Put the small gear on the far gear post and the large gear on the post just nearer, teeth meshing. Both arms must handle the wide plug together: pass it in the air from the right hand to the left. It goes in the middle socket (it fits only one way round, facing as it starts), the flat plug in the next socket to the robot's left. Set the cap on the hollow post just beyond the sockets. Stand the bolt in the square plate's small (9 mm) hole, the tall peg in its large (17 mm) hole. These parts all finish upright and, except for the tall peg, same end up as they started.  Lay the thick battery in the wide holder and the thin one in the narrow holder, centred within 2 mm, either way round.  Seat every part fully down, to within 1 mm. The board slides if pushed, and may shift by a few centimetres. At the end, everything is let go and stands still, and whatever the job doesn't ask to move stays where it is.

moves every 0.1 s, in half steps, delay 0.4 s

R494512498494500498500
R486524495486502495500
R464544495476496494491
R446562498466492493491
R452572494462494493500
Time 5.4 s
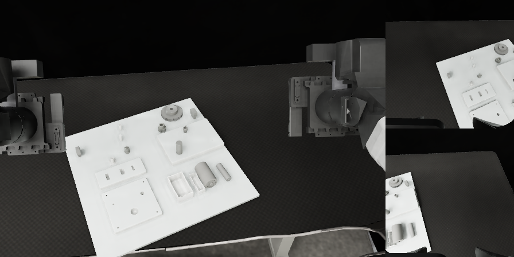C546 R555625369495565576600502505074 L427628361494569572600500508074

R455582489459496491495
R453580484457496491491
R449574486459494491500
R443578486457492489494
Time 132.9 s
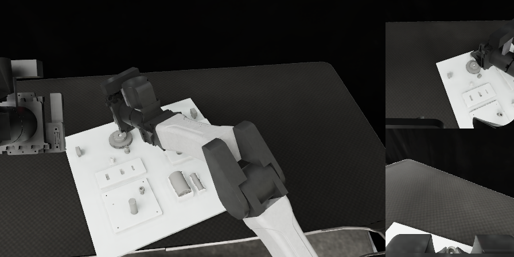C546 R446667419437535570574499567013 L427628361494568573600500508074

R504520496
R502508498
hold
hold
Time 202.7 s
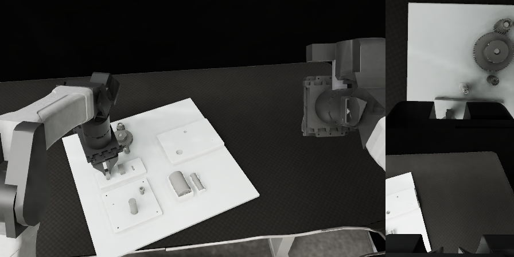C546 R554625369494565576600501506023 L446673377483596522588505547007

L497502512
L497502512
L497502512
L497502512
L495502512
L497502512
L497502512
L497502512
L497502512
L497504510
L498506506
L498506504
L498508502
L498508502
L498508502
L498508502
L498508502
L498508502
L498508502
L498508502
L498508502
L498508502
L498508502
L498508502
L498508502
L498508502
L499496492498500500493
L497482482494500502493
L498468498502504500493
L499454516510508499493
L497456512512506499493
L493458508514504499493
L496464504512502499493
L498470502510504499493
L500474498508504499493
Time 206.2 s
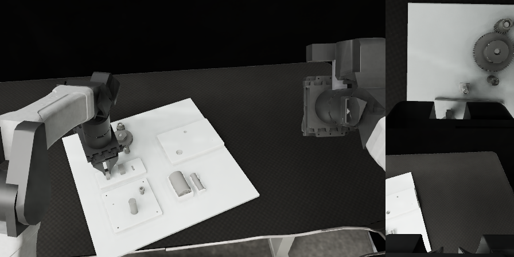C546 R554625369494565576600501506023 L446673377483596522588505546007

L500474498508504499493
L500472498508504499493
L500468498508502499493
L500466498508502499493
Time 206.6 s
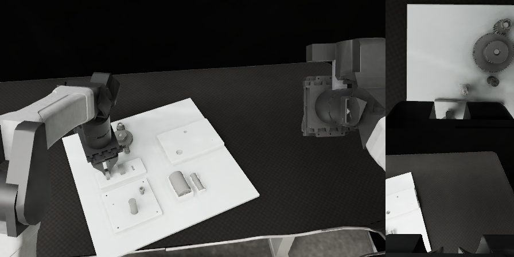C546 R554625369494565576600501506023 L446673377483596523589505546007

L500466498508502499493
L500468498508502499493
L500470498506502498493
L500476498
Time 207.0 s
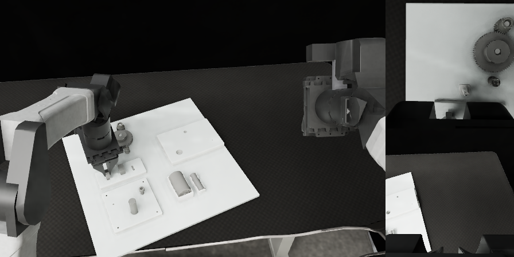C546 R554625369494565576600501506023 L446674377483596523589505546007

L498490494
L497504488494502502493
L497508488494502502493
L497506488494502502493
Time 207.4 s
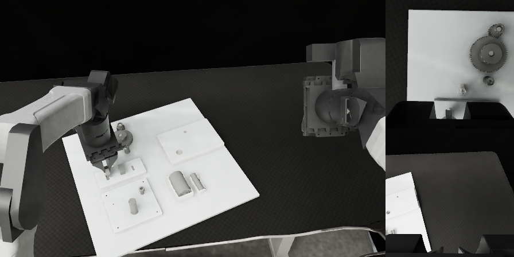C546 R554625369494565576600501506023 L446670378484595528589502546007

L497506488494500502493
L497506490494500502493
L497506490494500502493
L497506490494500502493
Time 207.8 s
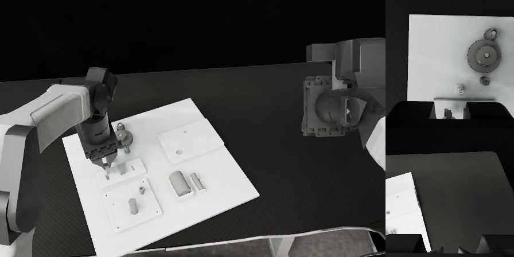C546 R554625369494565576600501506023 L446669378484594529589501545007

L499506492
L498506494
L500504498
L500504500
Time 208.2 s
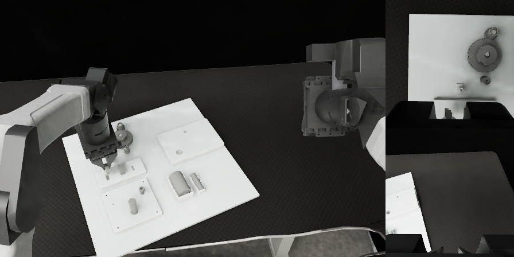C546 R554625369494565576600501506023 L446669378484595528589501545007

hold
L500504502
L500504502
L502504502
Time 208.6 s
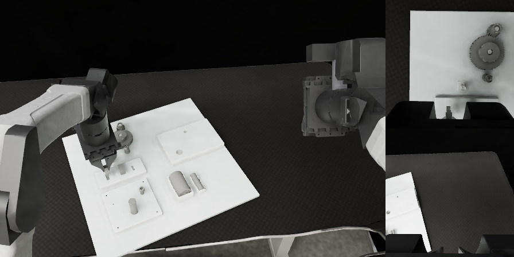C546 R554625369494565576600501506023 L446669377484595527589502545007

L500504502
L500504502
L502504502
L502504502
L500504502
L498506502
L496506500
L494506500
L494504500
L496504500
L494504500
L494504500
L494504500
L496504502
L498502504
L500500506
L500500506
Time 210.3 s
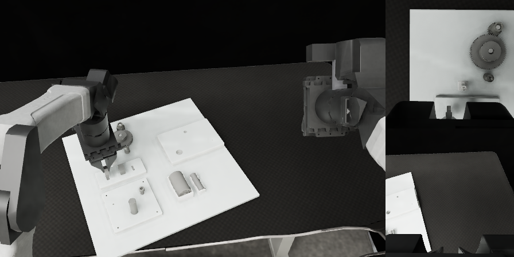C546 R554625369494565576600501506023 L446670377484595526589503545007

L500500504
hold
hold
hold
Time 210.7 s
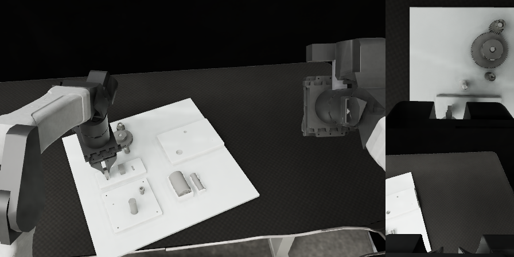C546 R554625369494565576600501506023 L446670376484595526590503544007

hold
hold
hold
L498500500498500498493
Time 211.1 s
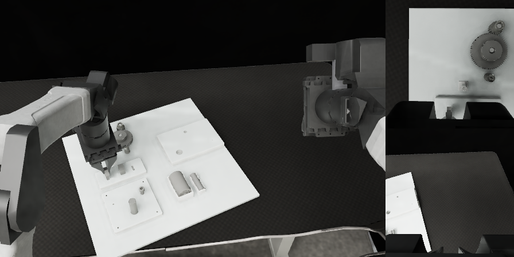C546 R554625369494565576600501506023 L446671377484595526590503544007

L498502500496500498493
L498504500494500498493
L496506500492500497493
L496504500492500499493
L496502502494500500493
L498494502
L498492502
L498494502
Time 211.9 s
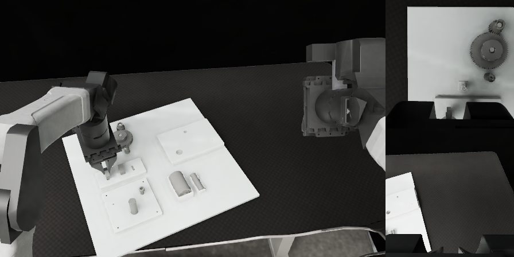C546 R554625369494565576600501506023 L446672376485596525590502544007

L496498498
L498502494
L498504494
hold
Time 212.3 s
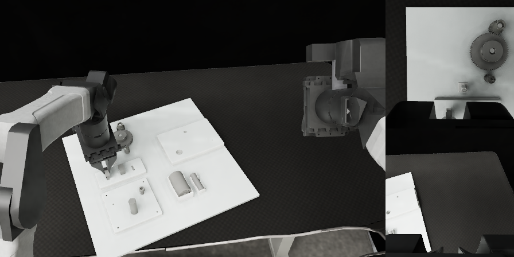C546 R554625369494565576600501506023 L446671377485596525590502544007

hold
hold
hold
L500504500
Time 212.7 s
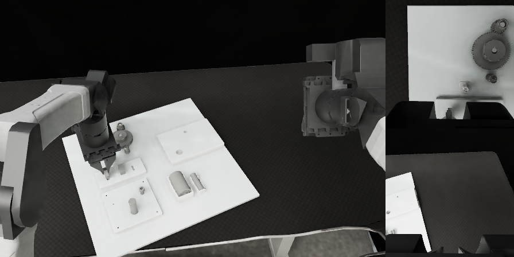C546 R554625369494565576600501506023 L445671377485596523590503544007

L500508498498500500493
L500510498
L500512498
L500508498
L500506500
L500506500
L500504500
L498504500
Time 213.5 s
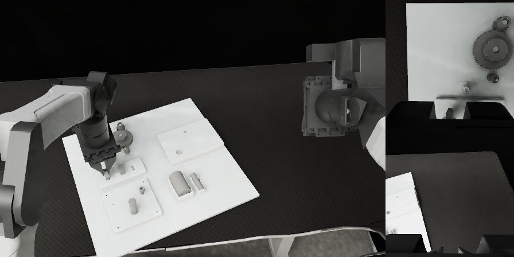C546 R554625369494565576600501506023 L445672376485596522590504544007

L500504500
L500504500
L500504500
L500504500
L500504500
L500504500
L500504500
L500504500
L502504502
L504504504
L504504506
L503504510
L503504512
L503504516
L503504516
L503504514
L503504512
L503504512
L503504512
L503504510
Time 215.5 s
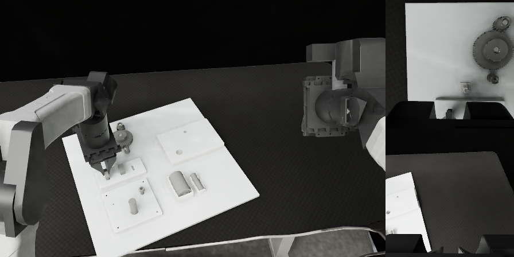C546 R554625369494565576600501506023 L445673377485596522590504544007

L503504510
L501500508
L501486508
L501486508
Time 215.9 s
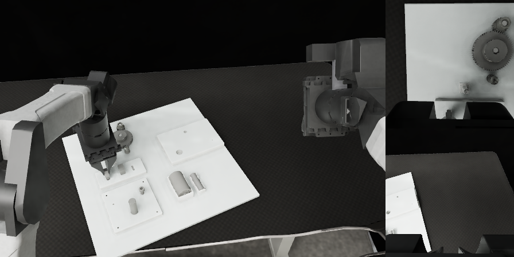C546 R554625369494565576600501506023 L445673377485597522590504544007

L501486508
L503486508
L501488508
L502488506
L502490506
L502492506
L502494506
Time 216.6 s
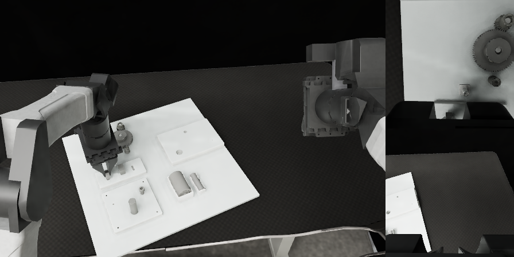C546 R554625369494565576600501506023 L445675377485597520590504544008

L500494504506500500493
L500496502508500501493
L500498500510500501493
L498500500512500501493
L496502498514500501493
L494502498514498501493
L494502498512498501493
L494502498510498501493
L496502496508500501493
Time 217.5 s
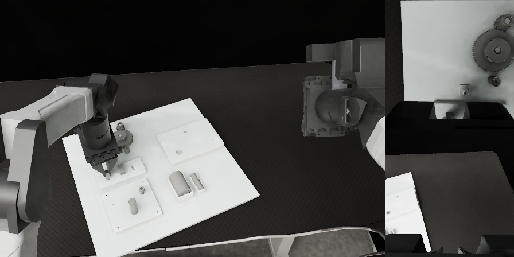C546 R554625369494565576600501506023 L445675377486597521590504544007

L496502496508500503493
L496502496506500502493
L496502496506500502493
L494502498
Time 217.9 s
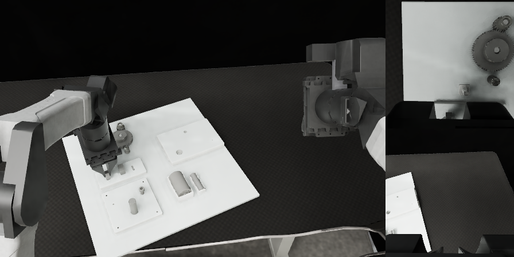C546 R554625369494565576600501506023 L445675377486596524590502544007

L494502498
L494500498
L496500498
L496502498
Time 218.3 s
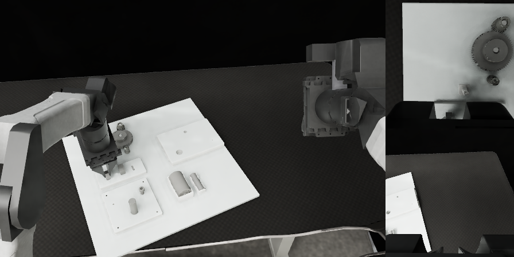C546 R554625369494565576600501506023 L445675377486595527590501544007

L494500498
L496500498
L496500498
L496498498500498502521
L496496498500498502521
L496496498498498502519
L503498490
L505478488498502496500
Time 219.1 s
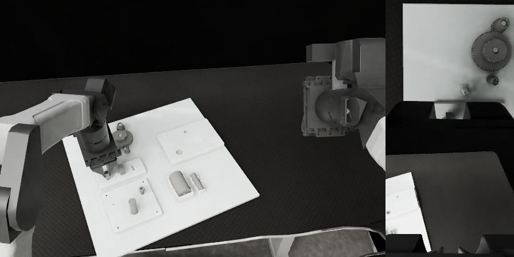C546 R554625369494565576600501506023 L445675377486595528590500544008

L509460491505502492500
L509434489509504493500
L511416485513508493500
L522432496502520494505
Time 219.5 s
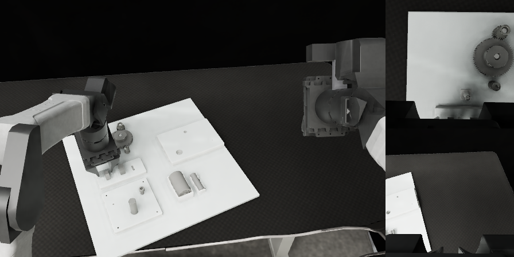C546 R554625369494565576600501506023 L444675379483594530589502545028

L532460504490532497505
L544492525480538500508
L554514532474542500500
L555538518470538500500
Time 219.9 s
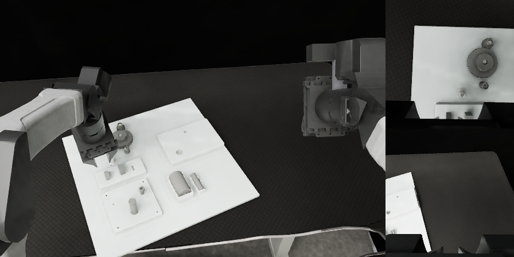C546 R554625369494565576600501506023 L444665380484591539590497544029

L546554498468530498500
L537552485470522496500
L533546488472516494500
L533540490476514494500
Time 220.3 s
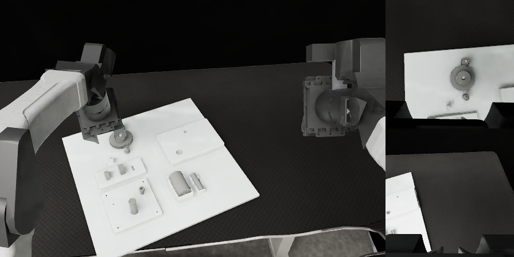C546 R554625369494565576600501506023 L447657391486588546595498533038

L535538489478514494500
L533538482478514494500
L533538482479512492500
L531538486479512492500
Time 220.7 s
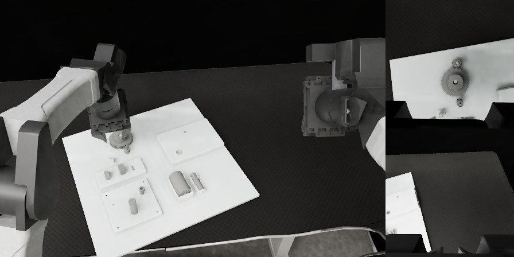C546 R554625369494565576600501506023 L450662395487589543596501526038

L531538486479512492500
L529536482479512492500
L528534476479510492500
L526530472479510492500
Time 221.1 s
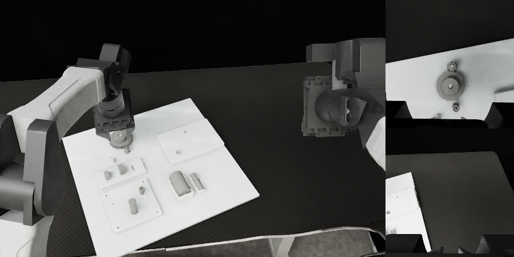C546 R554625369494565576600501506023 L452663397487589543597502525038

L526528472479510492500
L526528472479510492500
L524528472479510492500
L522528472480508494500
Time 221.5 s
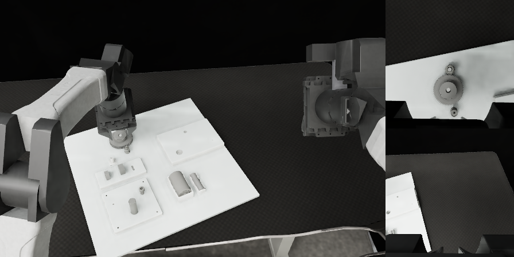C546 R554625369494565576600501506023 L452665399487589543597502524038

L514522471482506497500
L506512476488504497500
L501502488494502500500
L496496496
L496496502
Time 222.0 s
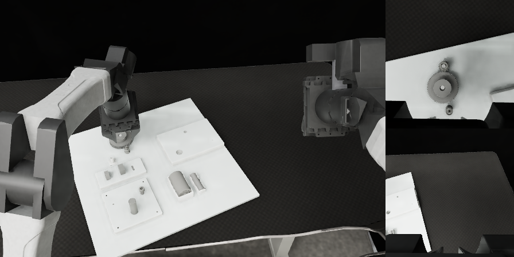C546 R554625369494565576600501506023 L455667398491592539598501521038

L496496504
L496494506
L496496506
L498496506
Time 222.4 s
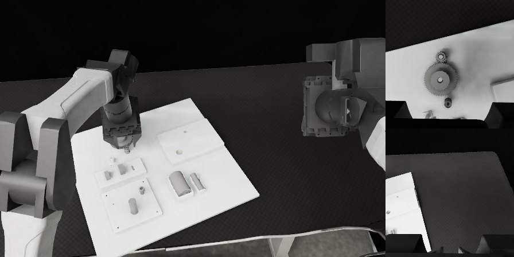C546 R554625369494565576600501506023 L456669395492594535598501519038

L498496504
L498496504
L498496504
L498496504
L495508516
L492516525504498500500
L494522526
L492534521
L492538519502498500500
L490534521
L492524521
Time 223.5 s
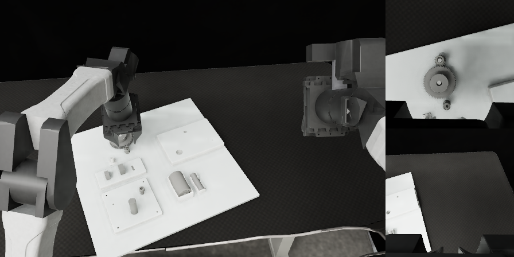C546 R554625369494565576600501506023 L456668397493593536598500519038

L491528513
L492534505
L492542501498498500500
L490546495494498502500
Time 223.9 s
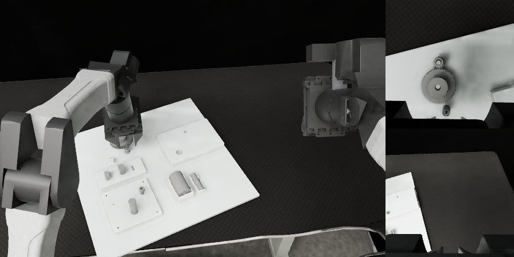C546 R554625369494565576600501506023 L456671398493593536598500519038

L490540495494498502500
L490538495
L490534495
L490532495
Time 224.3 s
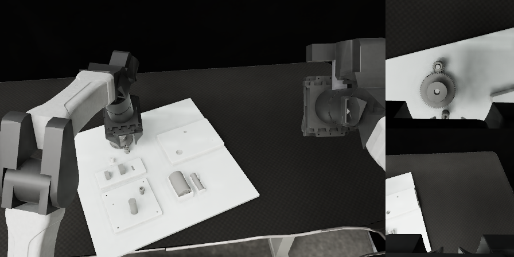C546 R554625369494565576600501506023 L456671399493592538598500519038

L490532495
L490532495
L492530495
L494522498
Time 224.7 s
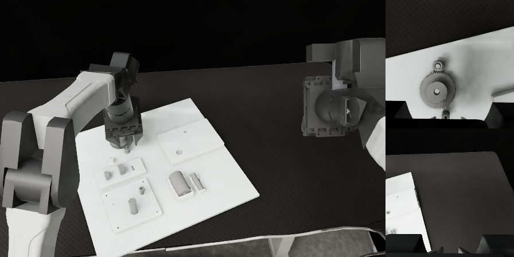C546 R554625369494565576600501506023 L456672399493593537598500519038

L498510500
hold
L502496502
L502496500
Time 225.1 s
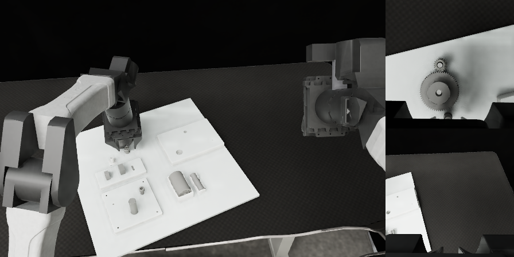C546 R554625369494565576600501506023 L455676398492593535598501520038

L500496500
L500496498
L500496498
L500496498
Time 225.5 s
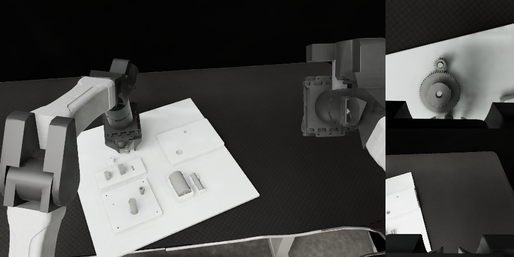C546 R554625369494565576600501506023 L455677399492593535598501520038

L500496500
L500496500
L500494500
L500498500500500500462
L500500500500500500462
L500500500500500500476
L500500500500500500489
L500498500500500500489
L500500500500500500489
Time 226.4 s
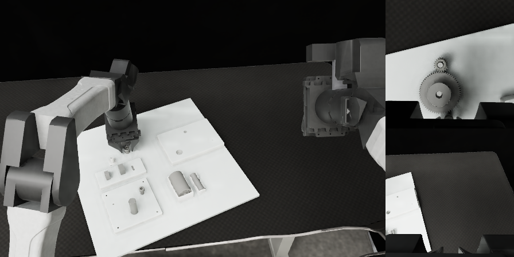C546 R554625369494565576600501506023 L455677399492593535598501520018

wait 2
L500482502504500498490
L502466504508500499490
L501440508514500497490
L503414514522500496490
L503398512526514496490
L501390510528526496490
L492416493522538500490
L482448477514544501490
L473478462506542502490
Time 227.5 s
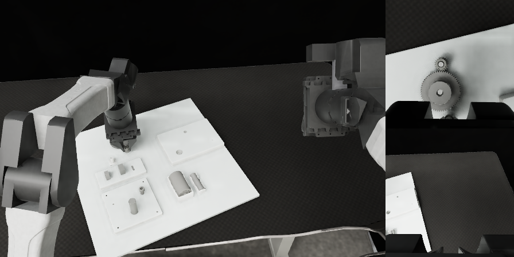C546 R554625369494565576600501506023 L455674398492593537598500520011

L473490464504536502490
L482486477506528500490
L490480493510520499490
L498478504512512497490
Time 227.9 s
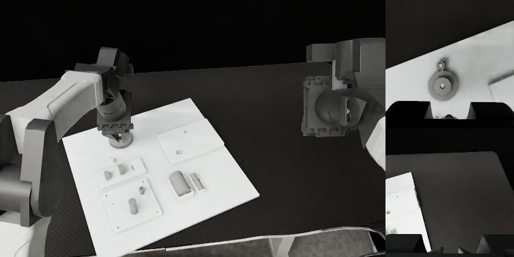C546 R554625369494565576600501506023 L452666396498590544600500504011

L497478508514508495490
L498480506512504495490
L498480506510502495490
L500480506508502495490
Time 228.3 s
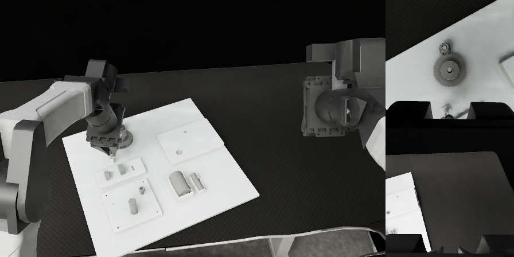C546 R554625369494565576600501506023 L448670390500592540600503493011

L502480506508502495490
L500484504506502496490
L500482504506502496490
L502480504506502496490
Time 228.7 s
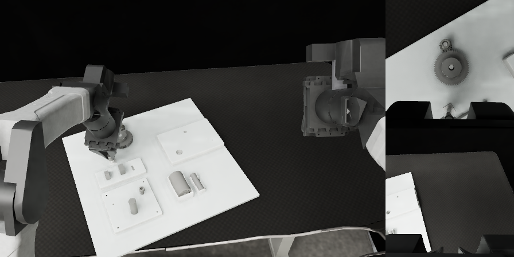C546 R554625369494565576600501506023 L447672389501592540600503492011

L502480504506502496490
L502480504506502496490
L502480504506502496490
L502480504506502496490
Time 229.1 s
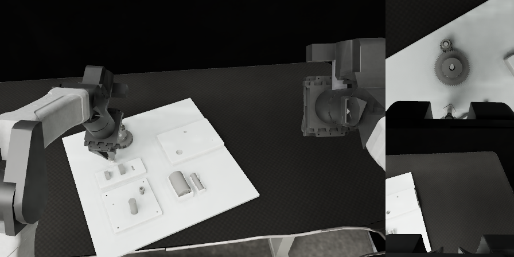C546 R554625369494565576600501506023 L447672389501591540600502491011

L502482504506502496490
L502482504506502496490
L502484504506500498490
L502490504
hold
L502504500
L502504498
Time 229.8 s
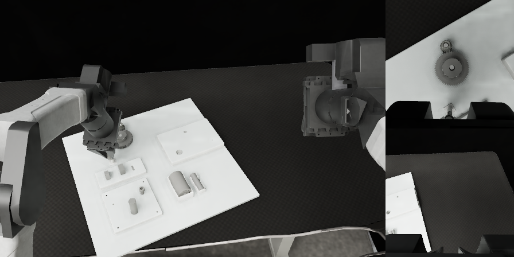C546 R554625369494565576600501506023 L446671389503591542600501491011

L500504498
L500504498
L502504498
L502504498
L500504498
L498504498
L500504498
L500510498
L500514498498498498490
L500518500498496498490
L502516502500494496490
L504516504500494496490
L504518504
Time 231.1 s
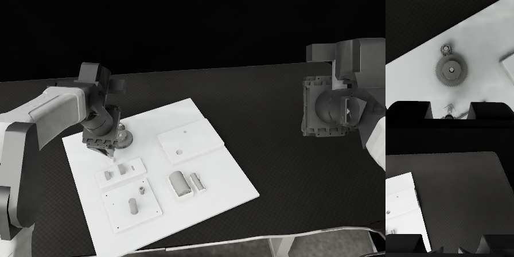C546 R554625369494565576600501506023 L446670389503590544600501491011

L504516504
L502518504
L502518502
L502516502
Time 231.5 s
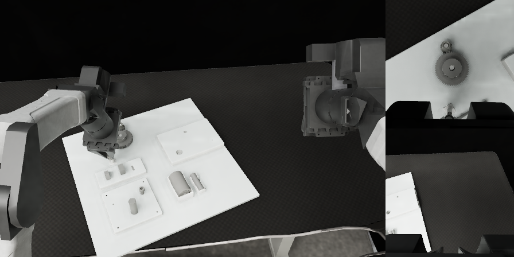C546 R554625369494565576600501506023 L447671389503590543600501492011

L502514504
L502512504
L502514502
L502514502
